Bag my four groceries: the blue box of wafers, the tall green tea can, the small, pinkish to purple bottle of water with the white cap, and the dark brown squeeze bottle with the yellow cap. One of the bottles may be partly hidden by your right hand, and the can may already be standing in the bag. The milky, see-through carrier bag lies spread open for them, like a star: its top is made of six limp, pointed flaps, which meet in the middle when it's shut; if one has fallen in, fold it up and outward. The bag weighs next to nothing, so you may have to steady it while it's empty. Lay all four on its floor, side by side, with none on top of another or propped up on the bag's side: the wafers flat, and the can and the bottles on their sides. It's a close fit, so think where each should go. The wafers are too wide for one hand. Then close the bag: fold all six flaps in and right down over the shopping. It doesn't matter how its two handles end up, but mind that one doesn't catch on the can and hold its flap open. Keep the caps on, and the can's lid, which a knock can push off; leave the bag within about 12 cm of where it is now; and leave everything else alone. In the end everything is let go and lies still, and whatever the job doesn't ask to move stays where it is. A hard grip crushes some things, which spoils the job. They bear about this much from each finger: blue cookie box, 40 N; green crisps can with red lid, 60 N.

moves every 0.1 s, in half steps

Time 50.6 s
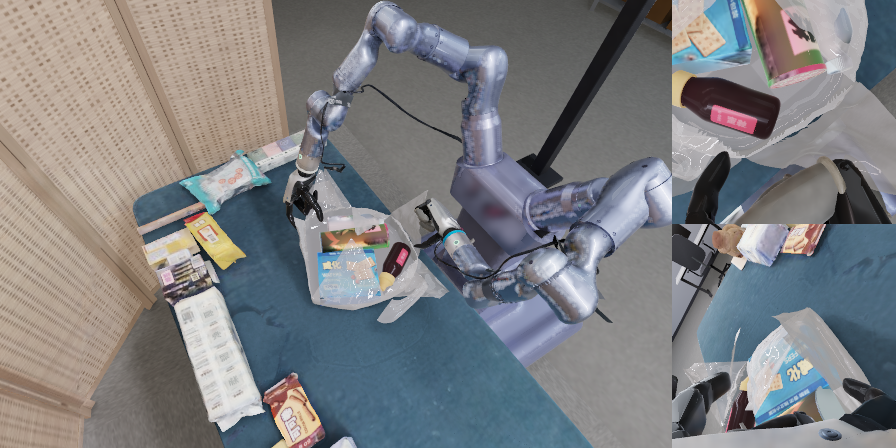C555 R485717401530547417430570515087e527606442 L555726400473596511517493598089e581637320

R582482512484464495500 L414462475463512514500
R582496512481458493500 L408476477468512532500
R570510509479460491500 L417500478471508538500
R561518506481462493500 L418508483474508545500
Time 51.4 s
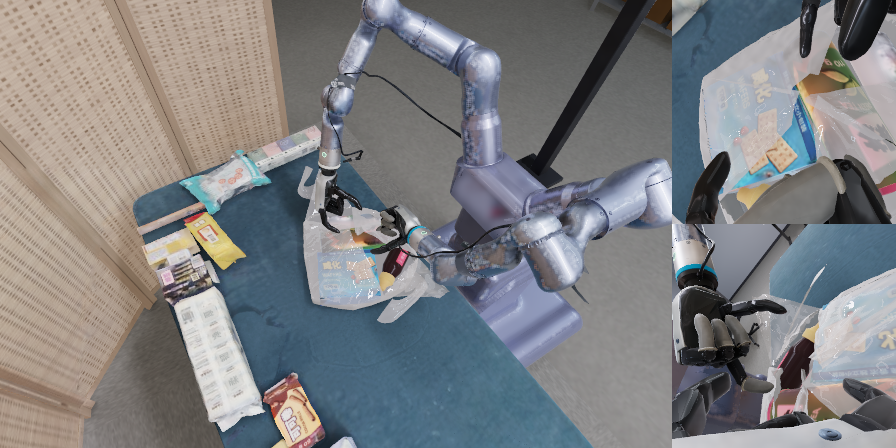C555 R510721406568529432439574471087e524612467 L527727392440579487522531593089e576628328

R518506497496494500500 L482508495
R505502496 L493502500
R498500496
hold
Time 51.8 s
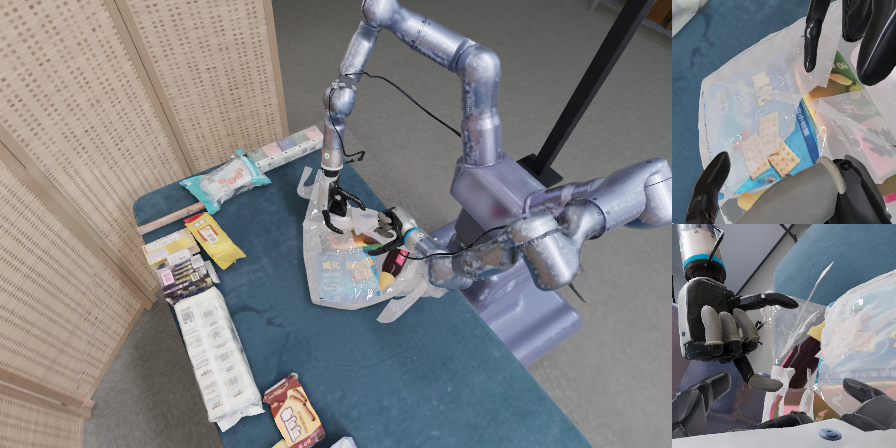C555 R511722405569527433440574469087e524613468 L526727392440579488522531593089e575629329

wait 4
R501510498 L498508499
R501520498 L498514499
R502520501 L501512498
R502520501 L502510497
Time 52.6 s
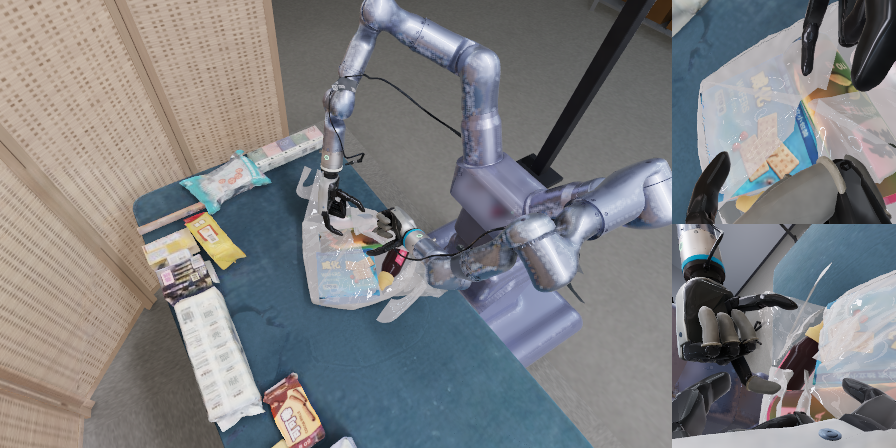C555 R511723405569527433440573468087e523614468 L525728392440579488522530593089e575631329

R502518501 L502508497
R502516501 L502508497
R502516501 L502508497
R502516501 L502508497
R502516501 L502508497
R502516501 L502508497
R502516501 L502508497
R502516501 L502508497
R502516501 L502508497
R502516501 L502508497
R502516501 L502508497
R502516501 L502508497
R502516501 L502508497
R504494512499502509460 L504478493503494495460
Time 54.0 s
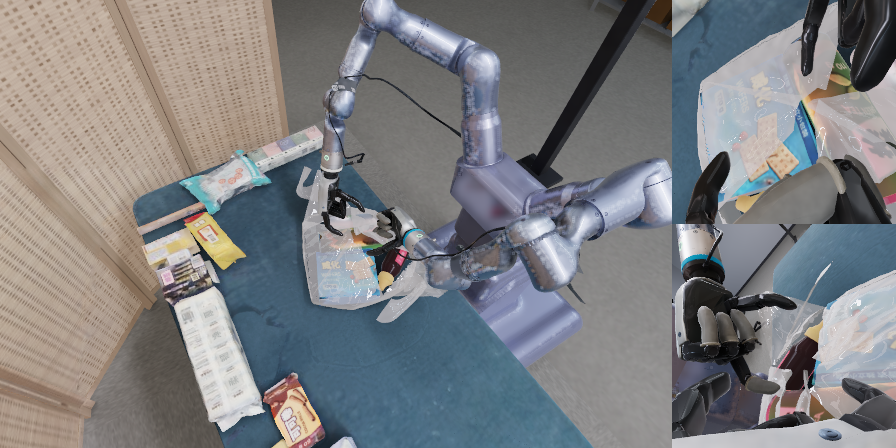C555 R511723405568528432439572468078e524613469 L525727392440579488521530593080e576629328

R504474524496504521460 L508448488506490490460
R508454550494506532460 L521420475520476480460
R503446566490508541460 L539410468531466470460
R502468589490510541465 L558432454539456461464
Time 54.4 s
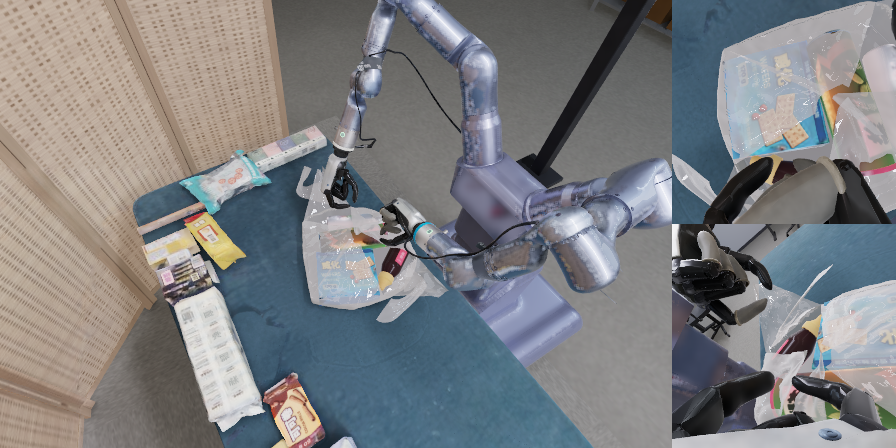C555 R512715417557540428422554468007e534605481 L531713386458590491506512599008e582618321

R498486599489510540489 L570454447545450455487
R495496604487510539500 L577468440546446451500
R493498603487508542500 L574466440545446453500
R490502605490508538500 L574472440546446454500
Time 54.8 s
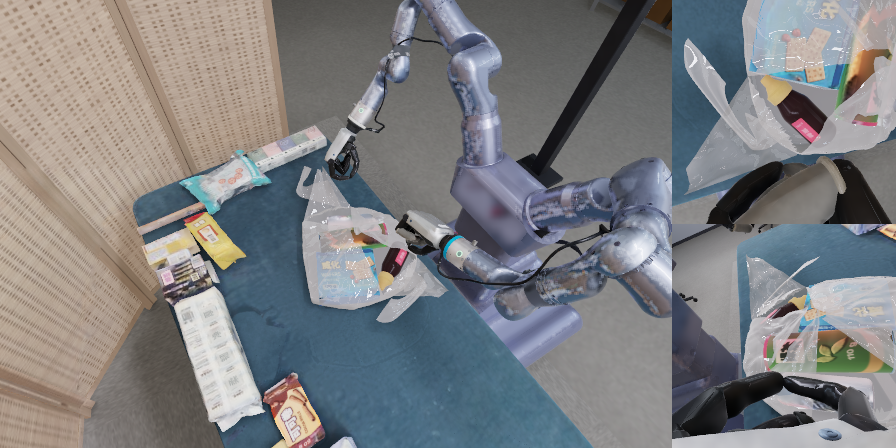C555 R511715438540547421408527470000e551612503 L546706373492599513466485593000e596613310

R483506608491506532500 L575478439546446454500
R474512611496504528500 L575488439546446454500
R468516613498502525500 L573496442546446454500
R461520608497502519500 L573510442545448453500
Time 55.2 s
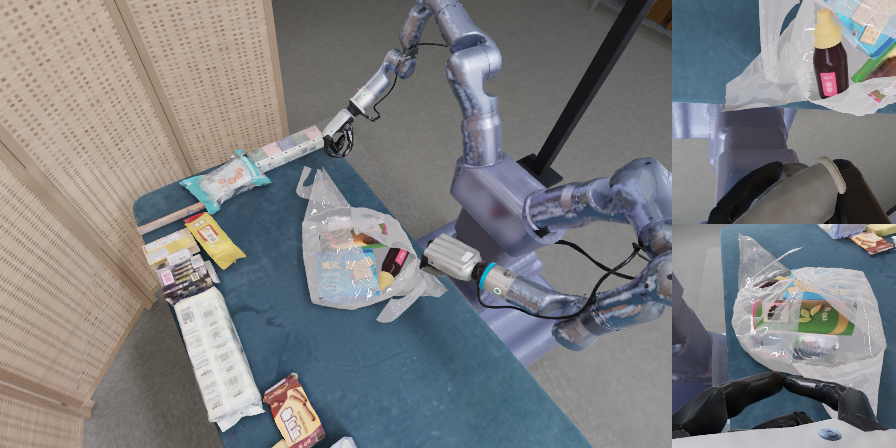C555 R505717460527549417404507473000e561621511 L561705361514587547426477564000e608613302

R458524606499502516500 L571520441544448454500
R464520586500500512500 L569530440542448456500
R471514567500498507500 L569536440544448454500
R486508534 L556532453535456463500
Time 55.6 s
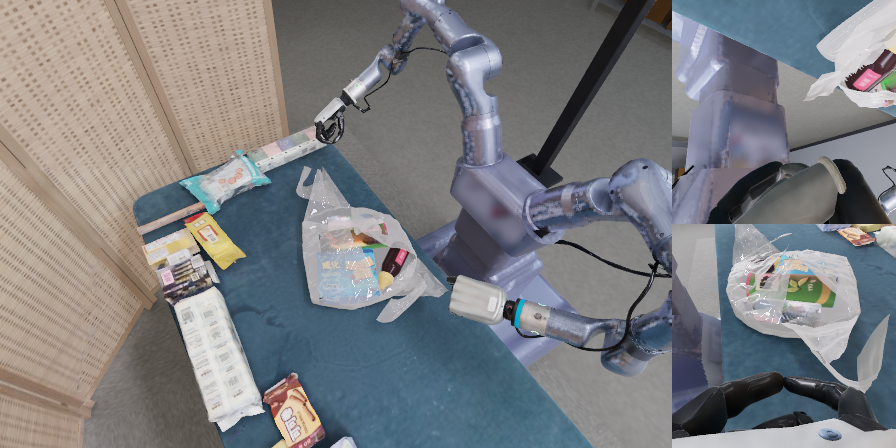C555 R498720477523550416404501474000e559630512 L575712348516561577404493526000e617618297

R496504509 L544524462526466471500
R500500496 L522508484516482486500
L506502494
L498496506
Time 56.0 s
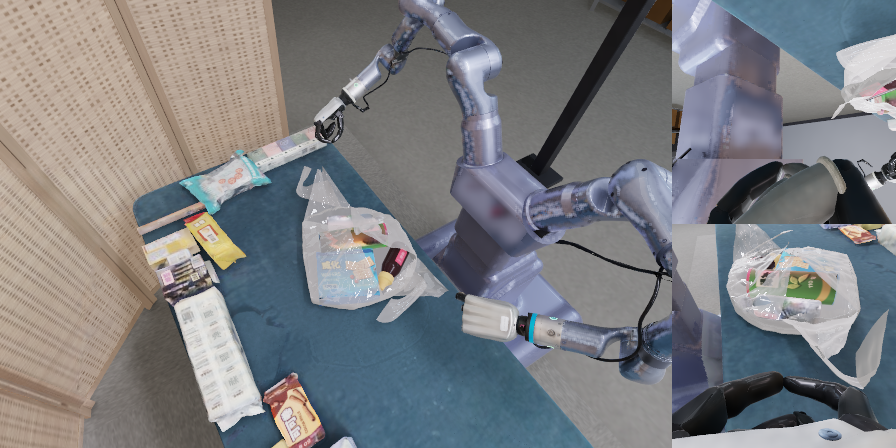C555 R498720477524550417404500473000e559630512 L580714344512553584401500514000e620621296

L500496504
L500496504
L500496504
L500496504
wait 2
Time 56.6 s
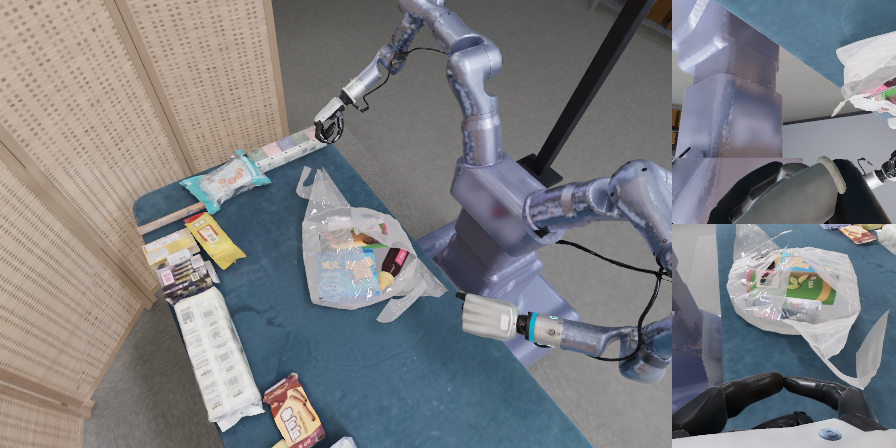C555 R498720477524550417404500473000e559632512 L580714345512553584401500514000e620622296

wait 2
R486530496 L499532502
R472562492 L500564504
R461588487 L502590508
R455598488 L501600510
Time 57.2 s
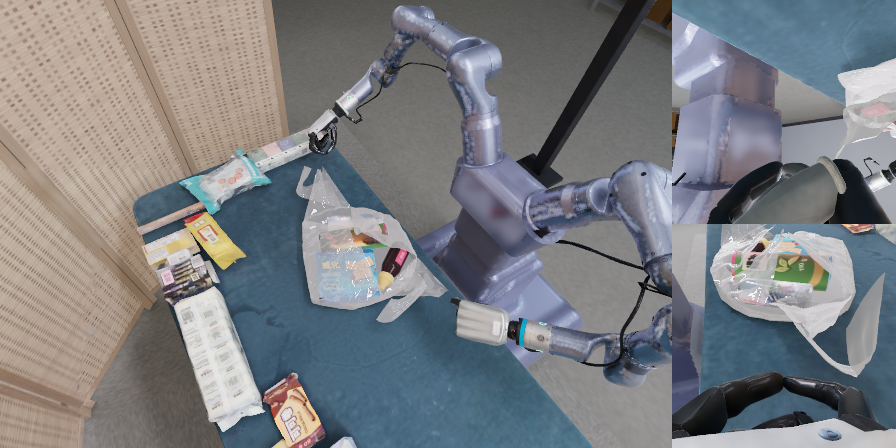C555 R491733475523549416404500473000e555643510 L579727346512553584401499515000e619634295

R466590464 L475586532
R477578443 L449566550
R497536415 L430532564
R514502400 L427516565
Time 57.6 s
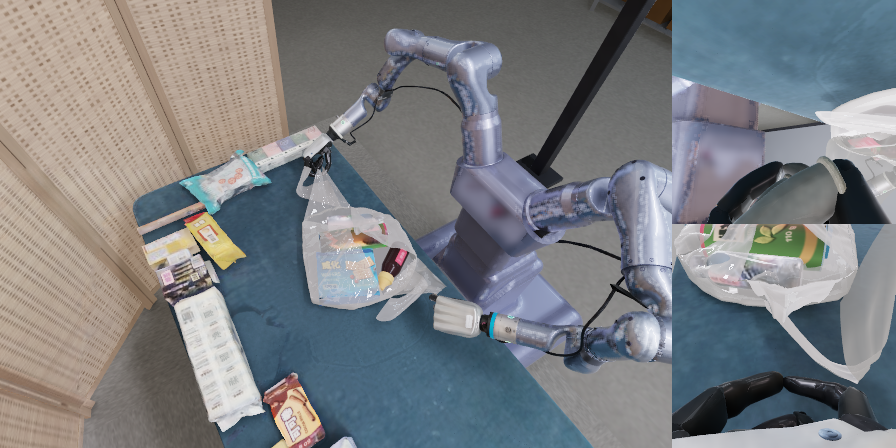C555 R488745462524552418404500472000e552653507 L569738356512553584401499514000e614646298

R521450409 L435470561
R520418432 L448436552499502497500
R518406438499500502500 L443428549496506500500
R526412429503496502500 L439436554492510502500
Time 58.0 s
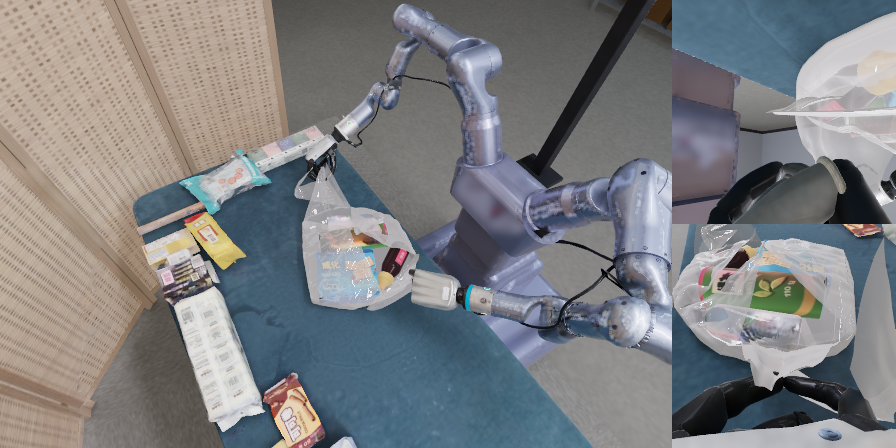C555 R493731447524553419404499471000e555643511 L557727368514555582402499518000e604638301

R533434415508488503500 L432456561488518504500
R537452402511482505500 L426474567482522505500
R540482393518472509500 L425500568476530508500
R542502389524466511500 L426518571473536509500
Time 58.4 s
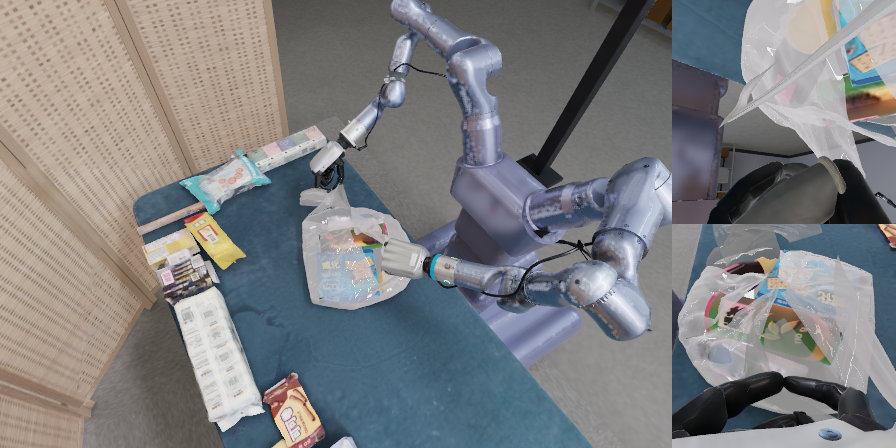C555 R499724428532567433411497454000e551637508 L541723381525568569407498536000e590631310

R540522404524468511500 L436532559474532507500
R534534417521472509500 L446536551478528508500
R526530438516480505500 L461534535485518505500
R520520451508488503500 L468524527492510502500
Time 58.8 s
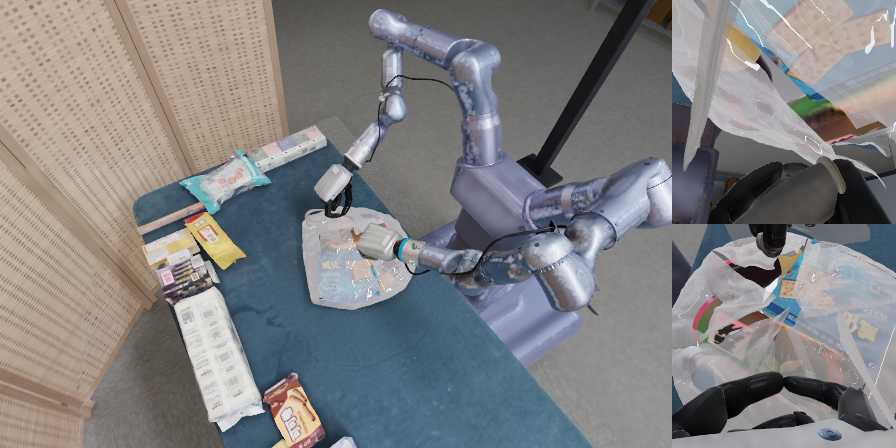C555 R505729413538578450421499439000e536640498 L531729390532577555414499551000e579633322

R515516462504494500500 L474522519496506500500
R515514465504496500500 L475518517494506501500
R510508480 L487512509
R505502492 L497504505
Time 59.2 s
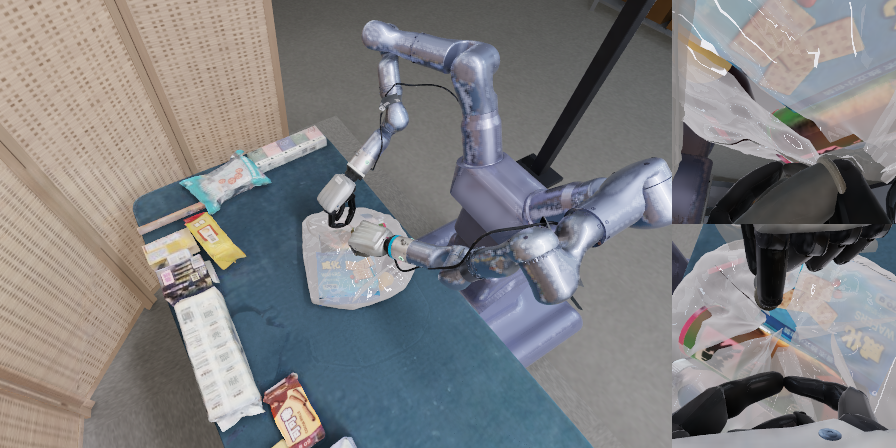C555 R507731407539579453423500437000e532643493 L527732393533579552416500554000e577635325

hold
hold
hold
R502508501 L500506500
R502514501 L500508500
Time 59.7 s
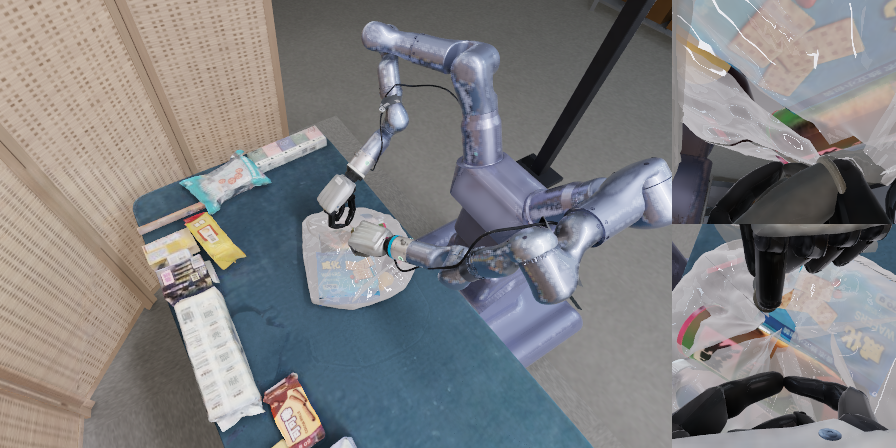C555 R507732407539579453423500437000e532644492 L527733393533579552416500554000e577635326

R501512503 L501506498
R501508503 L499504497
R502506504
R502506504
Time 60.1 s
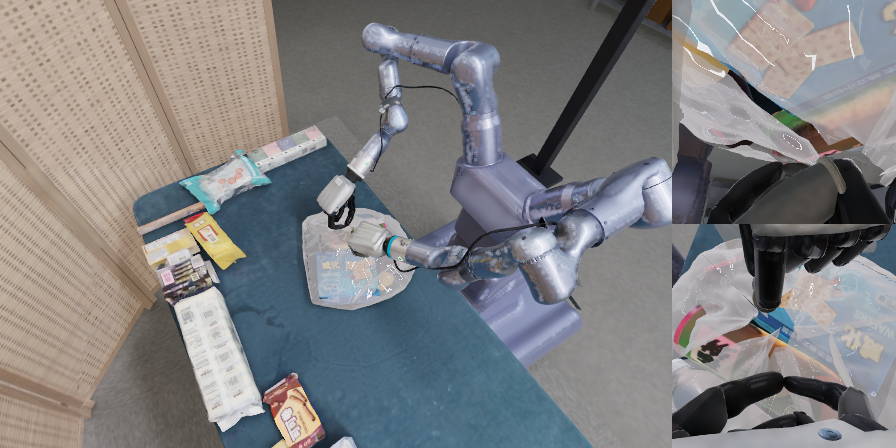C555 R507733407539579452423500437000e532644493 L527733393533579552416500554000e577635325

R502506504
R502506504
R502506504
R502506504
R502506504
R502506504
R502506504
R502506504
R502506504
R498478522500500500540 L509472487503498499540
R493452541502502501540 L515444476506494499540
R476438560505506503540 L531436448508488498540
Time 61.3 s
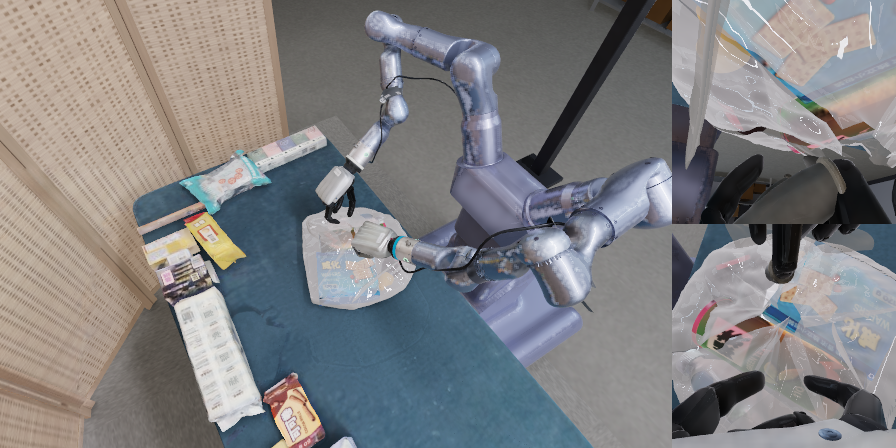C555 R505726413538580453422500438036e534637496 L530727389532577555414500551036e581630321

R462436563503506502540 L548440426511486498540
R443444570507508504540 L566460405512482496540
R437454572508508505533 L573474397512482496533
R430456572508508505519 L579480396513482494518
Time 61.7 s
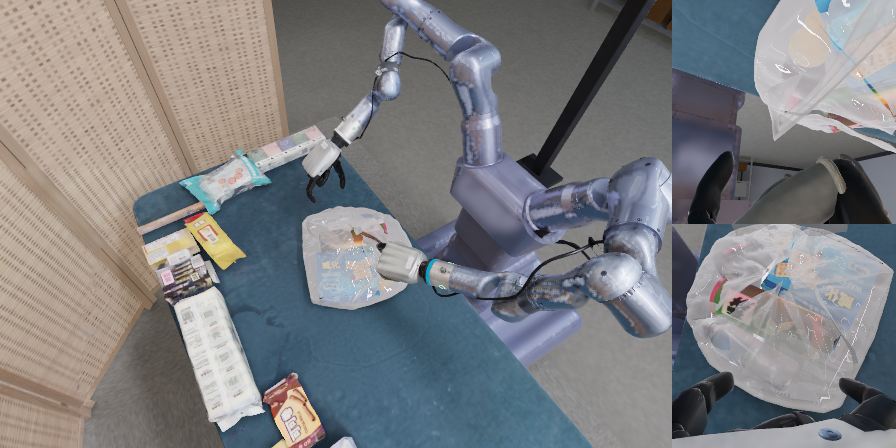C555 R494715427533582453418500443084e541621499 L543719370528570566408499540085e596623306

R429458573508508505508 L577480395511482498508
R442466560507506504500 L579480396511482498500
R458476547507504504500 L579480396512484496500
R479488525 L576480397511484498500
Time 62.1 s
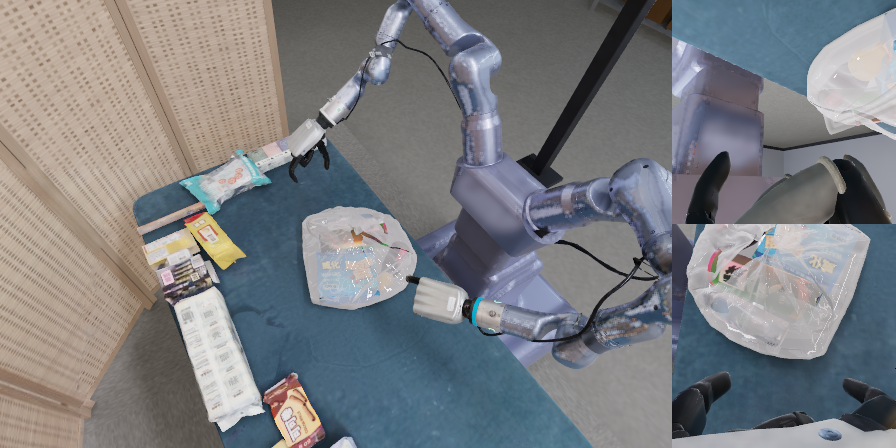C555 R484709437528585455416500446087e546614500 L559715349521562576404500526088e613619299

R492494509 L574482400510484499500
L557484422508488498500
L542488442506492499500
L520490472
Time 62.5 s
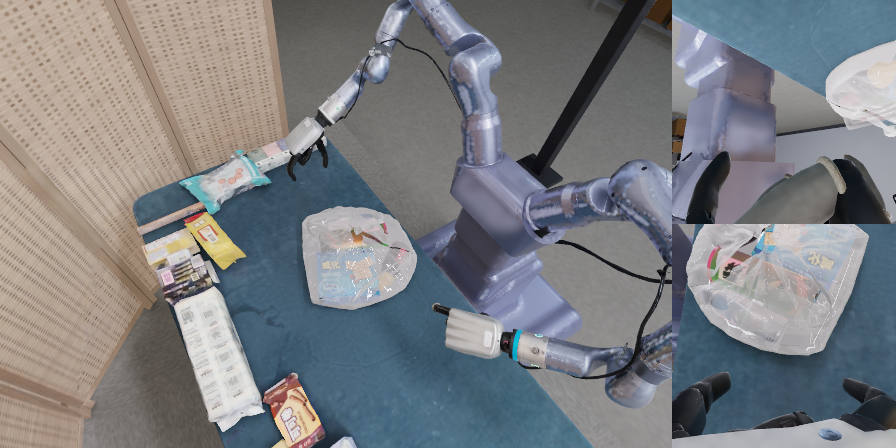C555 R483709438528585455416500446087e546613500 L570713334515557581402500518088e621617297

L505496492
L498496503
L497496501
L497496501
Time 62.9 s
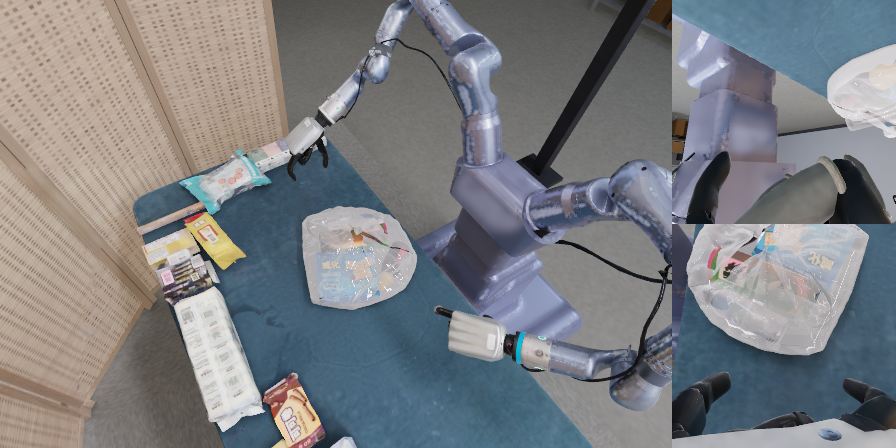C555 R483709438528585455416500446087e546613500 L571713333515557581402500518088e622617297

L497496501
hold
hold
hold
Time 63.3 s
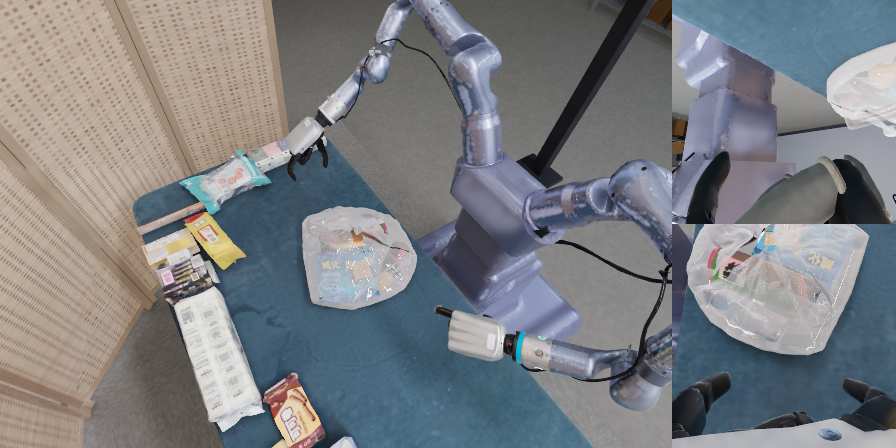C555 R483709438528585455416500446087e546613500 L571712333515557581402500518088e622617297

hold
hold
hold
hold
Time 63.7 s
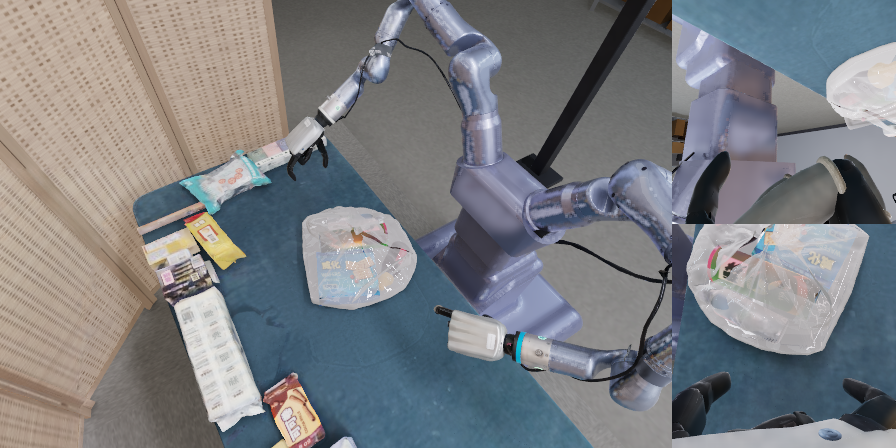C555 R483709438528585455416500446087e546613500 L570712333515557581402500518088e622617297

done
